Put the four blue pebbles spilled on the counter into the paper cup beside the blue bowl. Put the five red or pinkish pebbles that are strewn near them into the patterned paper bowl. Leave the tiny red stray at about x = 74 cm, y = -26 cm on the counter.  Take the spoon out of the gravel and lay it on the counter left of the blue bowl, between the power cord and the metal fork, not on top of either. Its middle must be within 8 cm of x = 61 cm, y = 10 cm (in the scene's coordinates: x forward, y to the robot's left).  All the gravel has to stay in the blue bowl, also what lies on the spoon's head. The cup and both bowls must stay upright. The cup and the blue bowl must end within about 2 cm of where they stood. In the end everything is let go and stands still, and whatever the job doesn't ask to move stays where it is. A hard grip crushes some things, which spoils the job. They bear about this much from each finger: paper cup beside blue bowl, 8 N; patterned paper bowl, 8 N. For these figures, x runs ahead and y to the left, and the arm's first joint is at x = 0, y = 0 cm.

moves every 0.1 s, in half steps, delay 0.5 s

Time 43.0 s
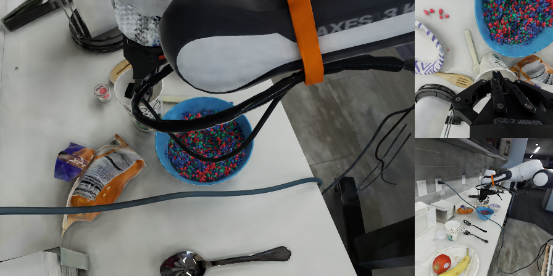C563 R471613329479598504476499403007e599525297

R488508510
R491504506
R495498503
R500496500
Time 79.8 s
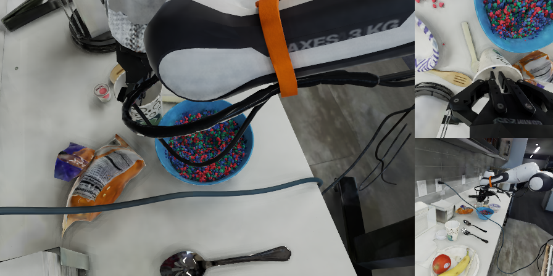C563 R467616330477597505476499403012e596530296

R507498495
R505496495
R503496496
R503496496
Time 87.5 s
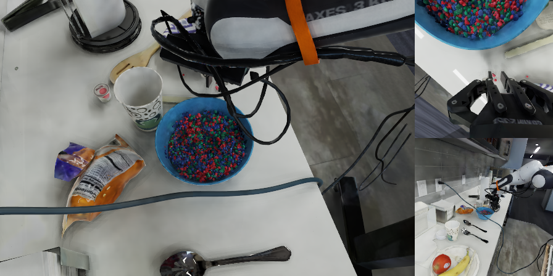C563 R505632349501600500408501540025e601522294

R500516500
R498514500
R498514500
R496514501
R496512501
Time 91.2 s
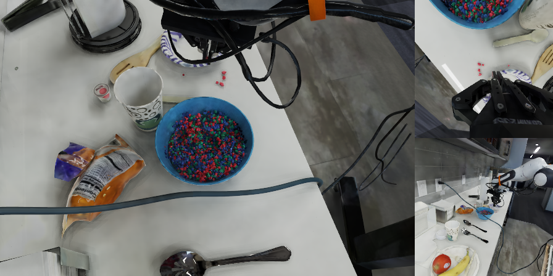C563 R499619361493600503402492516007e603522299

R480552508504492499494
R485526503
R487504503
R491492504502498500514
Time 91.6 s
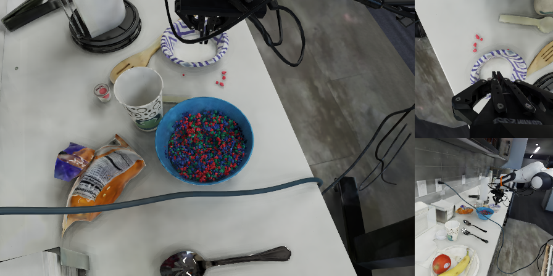C563 R498623373490599504401490494007e601526305

R493488505502498500507
R495490503502498500507
R496492501
R498494502
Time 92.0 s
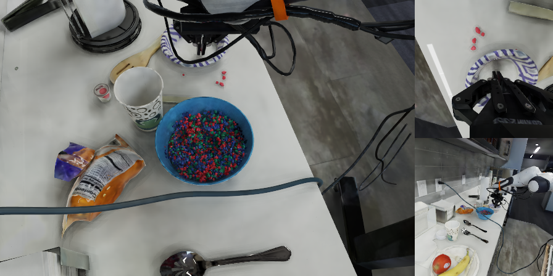C563 R496632374490599505401491489007e598532307

R498496500
hold
hold
hold
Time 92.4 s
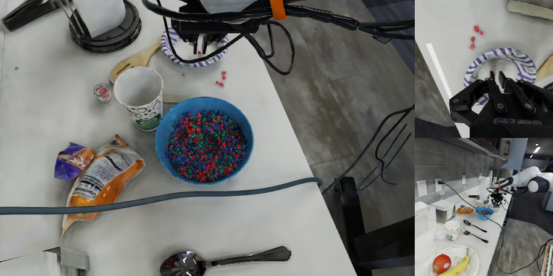C563 R495632374490599505401490489015e598532307

hold
R502482498
R502464498
R508434491501496496500
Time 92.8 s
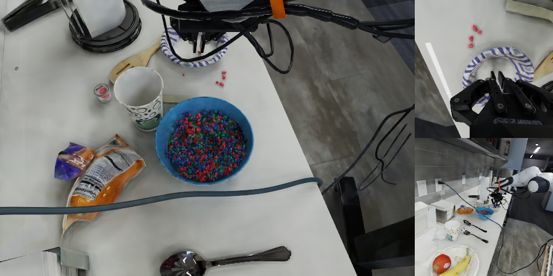C563 R495631375489599505401490488013e598532307

R515410485499494496500
R537418461498480491506
R554436438498468489506
R572466411497456485511
R586492389497446483507
R588518390497448483510
R587534398497452485500
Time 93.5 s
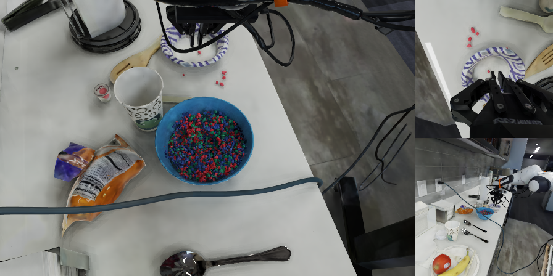C563 R494622373489599504402490484015e600529306

R570554427498466489500
R553568454499478494500
R537562477502488498500
R529548490502494500500
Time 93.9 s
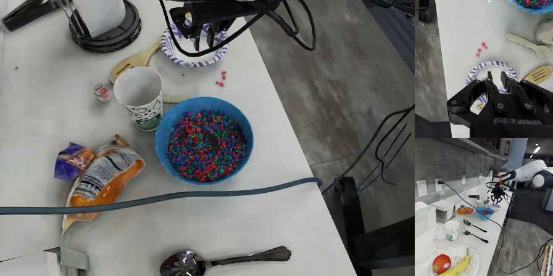C563 R500619361496600501408496461027e603523302

R519528498
R513512499
R508504500
R506500499
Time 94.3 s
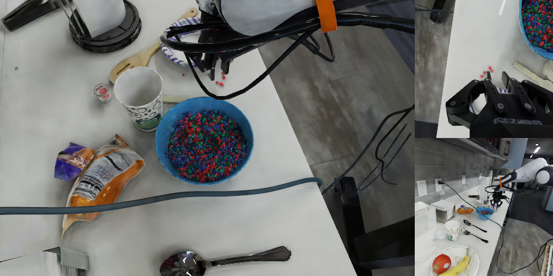C563 R507628352501600499414500449031e605519299

R506500499
R506500499
R509500498
R509498498
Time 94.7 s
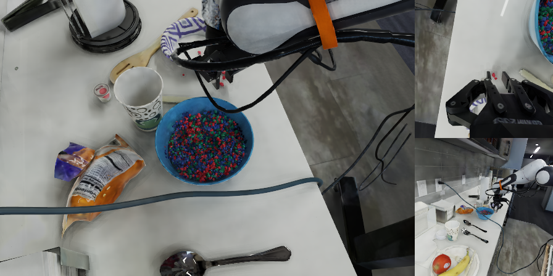C563 R508632351501600499415500448031e605519299

R509494498
R507492497
R504492499
R502496500
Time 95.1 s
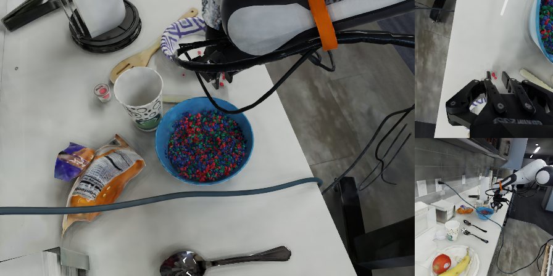C563 R508632352500600499415500448031e605519299

hold
hold
hold
hold
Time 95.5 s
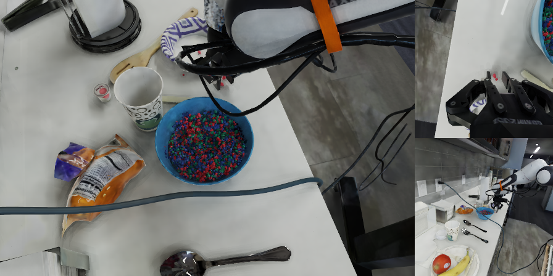C563 R509632351500600500415500447031e606518299

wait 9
R495504503502496500495
R493508503502490500495
R493510503500490500495
R495512503500492500500
R495510505500494500500
R495508505
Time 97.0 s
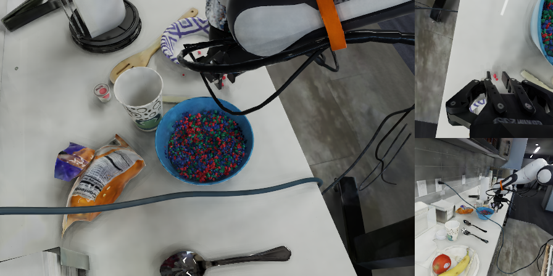C563 R509632351500600500415500447030e606518299

R495506503
R496504501
R496504501
R498504502
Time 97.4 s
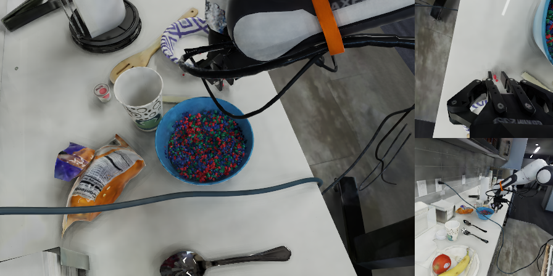C563 R509633351500600500416500445025e606518299

R498502502
R498502502
hold
hold
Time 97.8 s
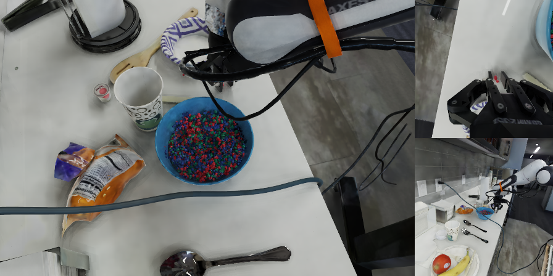C563 R509634351500600500417500445025e605519299

hold
hold
hold
hold
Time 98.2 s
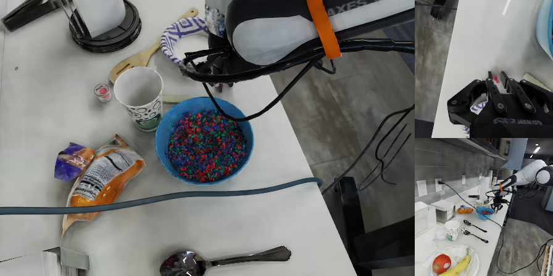C563 R509635351500600500417500445025e605519299

hold
R498500500500500500475
R498500500500502500475
R500500500500502500478
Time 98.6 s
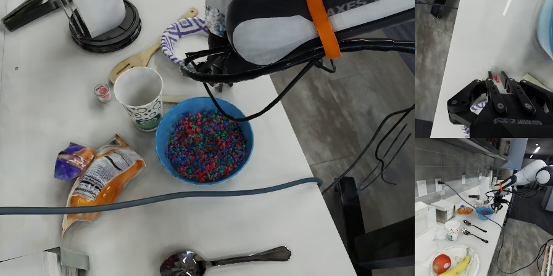C563 R509635351500600500418500443025e605519299

R500500500500502500488
R500500500500502500494
R500500500500502500494
R500482500500502500494
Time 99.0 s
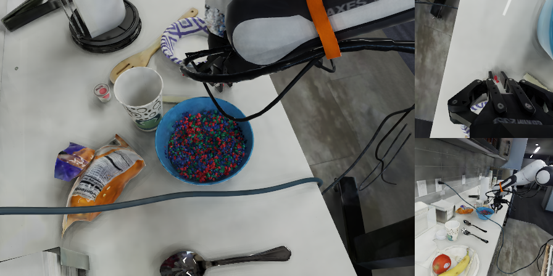C563 R509635351500600500418500443018e605519299

R500462500
R498430508500504500494
R500402512498508500494
R493404542500520502494
R486418567499532506494
R474448595500542508494
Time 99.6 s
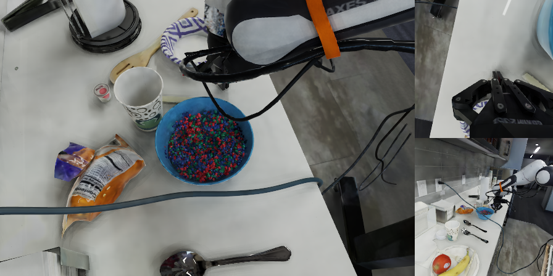C563 R508634352499600501418500443006e605519299

R465476609500550508494
R460510604500548508494
R456536593503542507494
R463564560501530504494
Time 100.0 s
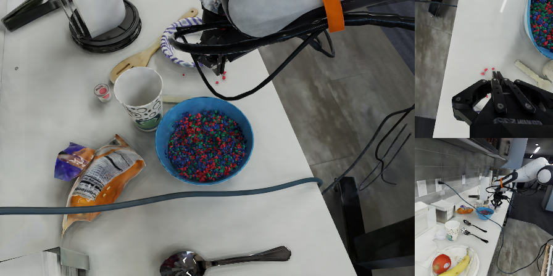C563 R505624356497600501415498447006e606518300

R470578537502520502494
R476566515502512500494
R484550507500508500494
R487522503
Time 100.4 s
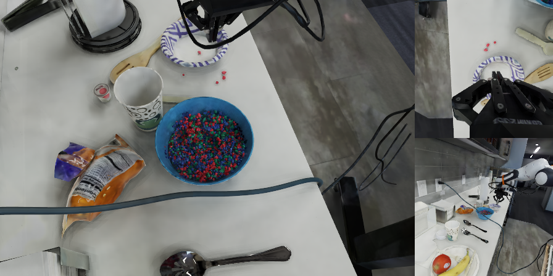C563 R501619373491600504405493469006e604523305

R489504502
R491494502500504502514
R496490501500504502507
R498494500500504502507
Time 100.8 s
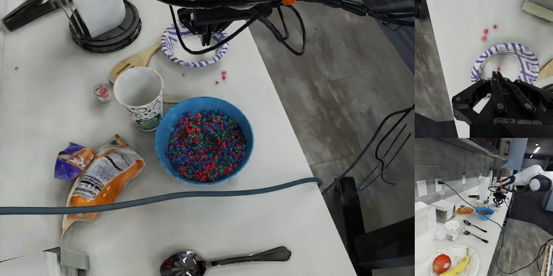C563 R499630378491599505403493475006e600530308

R500496500
hold
hold
R501500496
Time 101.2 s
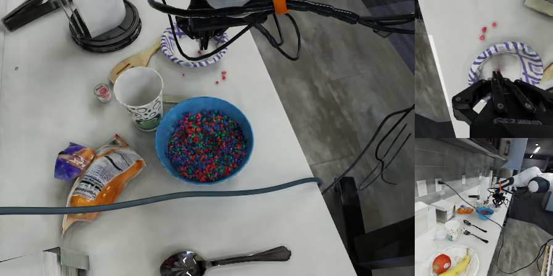C563 R497632378491599505403493476011e598533309

R501500496
R501500496
hold
hold
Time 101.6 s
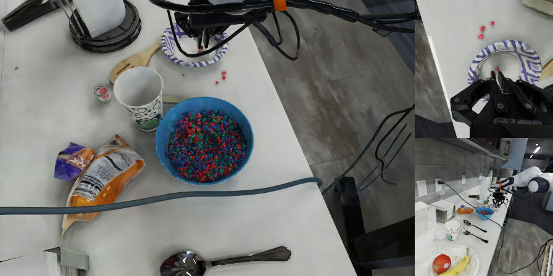C563 R497631378490599505403492477013e598533309

R504502499
R504502499
hold
hold
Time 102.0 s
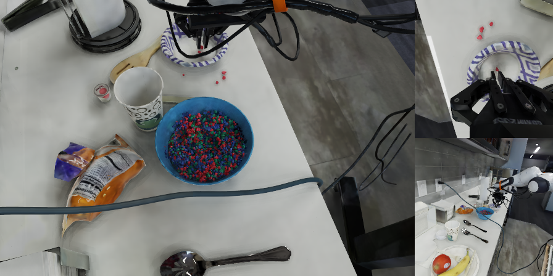C563 R497631378490599506403492478013e598532309

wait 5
R500480500
R500462500
R502432492500502500500
R506408483498506498500
R518416453495518493505
R527434430494528491505
R539466402493540486510
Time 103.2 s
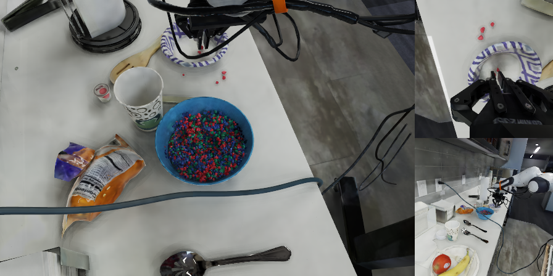C563 R497631378491599506403492478013e599532308

R551494384491546484506
R556522389491544484508
R557538404493540486500
R548556436496528489500
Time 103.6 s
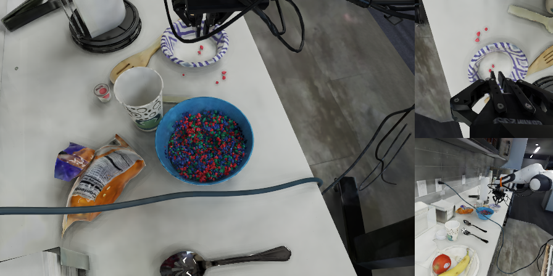C563 R497621375490599505402491483016e600528306

R536566467499518494500
R523558488500510498500
R514544501
R504524503
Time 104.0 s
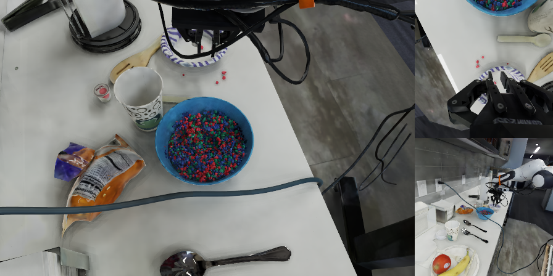C563 R500620359496600501400496504026e602522299

R496512501
R492504500
R492502500
R492502500
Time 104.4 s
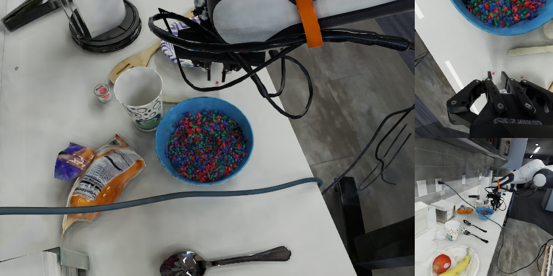C563 R506631353501600500401501514027e602521296

R492502500
R492502500
R494502499
R494502499
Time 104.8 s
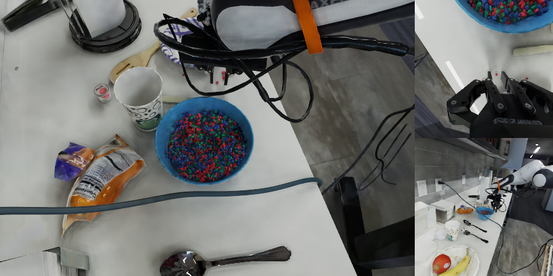C563 R507632353501600500401501515027e602521296

R496502499
hold
hold
R499500504
R497498504
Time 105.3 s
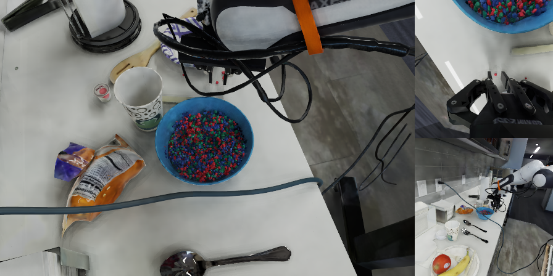C563 R506632353500600500401500515027e602521296

hold
hold
hold
hold
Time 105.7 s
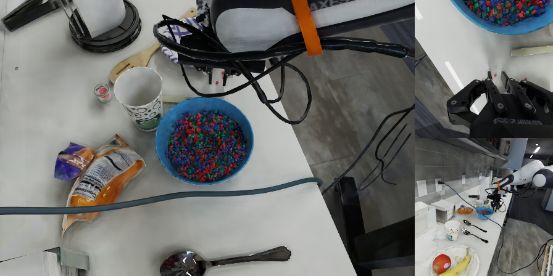C563 R506632352500600500401500515027e602521296

hold
hold
hold
hold
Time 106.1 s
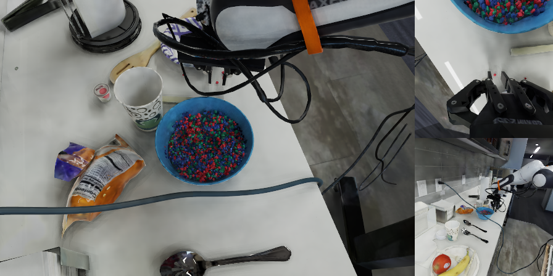C563 R506632353500600500401500515027e602521296

hold
R502502500500500498493
R500506500500500498493
R500508500500500498494
R500510500
R500510500
R500510500
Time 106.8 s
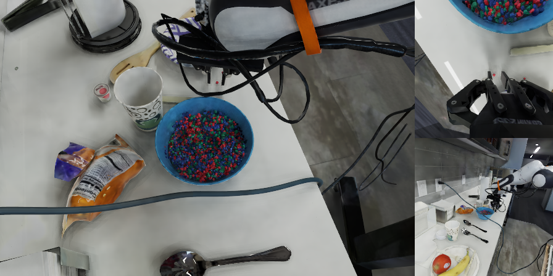C563 R505632353499600500401499515026e602522296

R500508500
R502506500
R500504498
R500504498
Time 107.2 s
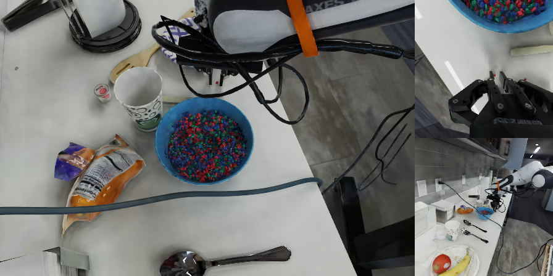C563 R505633353500600500401500515020e601523296

R500504498
R500504498
hold
hold
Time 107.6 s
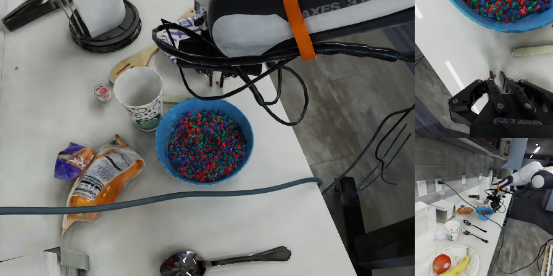C563 R505634353501600500401501515020e601523296

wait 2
R500502500
R500504500
R502504500
R502504498
R502502498
R502502498
R504502499500500500480
R504502499500500500480
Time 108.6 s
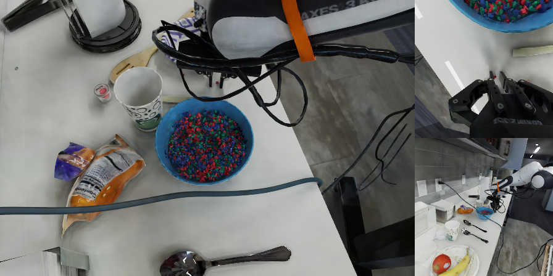C563 R505635353501600500401501515020e601523296

R505502497500500500482
R505502497498500500493
R503502496
R503502496
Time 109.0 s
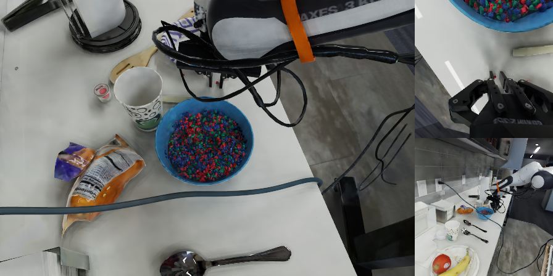C563 R505635353500600501401500515019e601523296

R503502496
R503502496
R503502496
R503502496
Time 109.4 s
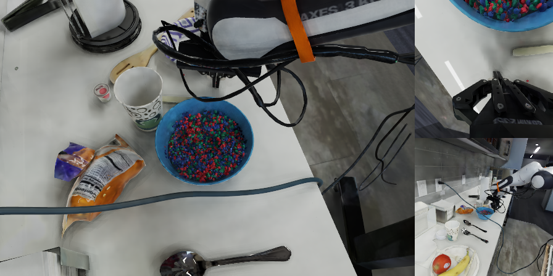C563 R505635353500600501401500515005e601523296

R503484496
R503466496
R500432502500498500496
R496400507500496500496
R485396534504486503496
R475406560507476506496
R462436592513464507496
R452464613515456507496
R449502608515456507496
R445532597513460507496
R453560568509470504496
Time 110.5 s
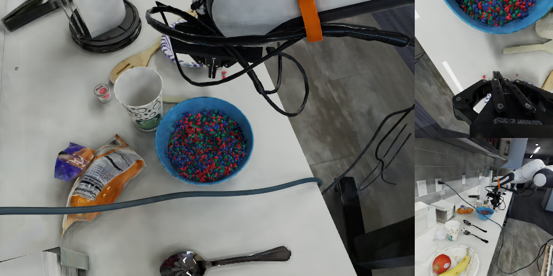C563 R501624355495600501401495512005e603521298

R460574543508478502496
R467562520506486501496
R474544509504490501496
R478518506504492501496
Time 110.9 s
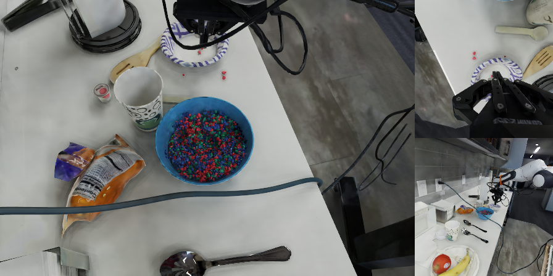C563 R497619368490599504401490496005e602524302

R482500507502492500496
R484490507502492500514
R487488505502494500508
R489490506502494500507
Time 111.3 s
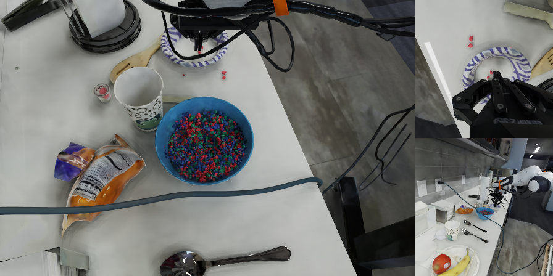C563 R494630374488599506401489488005e598531307

R491494504502494500500
R493496505
R495498503
hold
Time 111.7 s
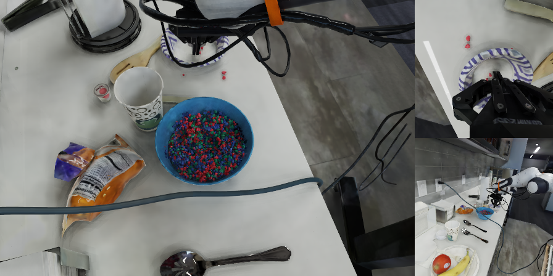C563 R493632375488599507401489487014e597533307

hold
hold
R504500501
hold
